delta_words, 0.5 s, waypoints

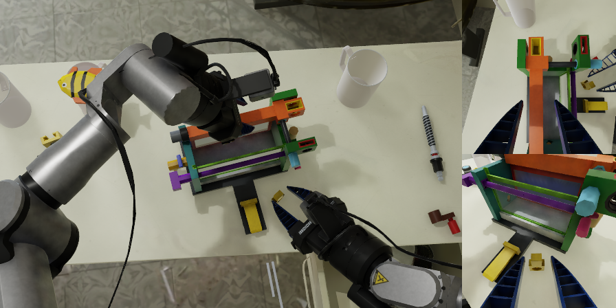R 107 1073 221, -60 49 63, 72 0 69, 38. L 24 957 352, 48 87 13, 27 0 -96, 45. Camera 1125, 0 96 28, 100 0 0

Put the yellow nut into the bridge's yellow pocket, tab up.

R left 9 down 7 away 7 tipaway 0 close 38 L right 0 tipaway 0 open 1
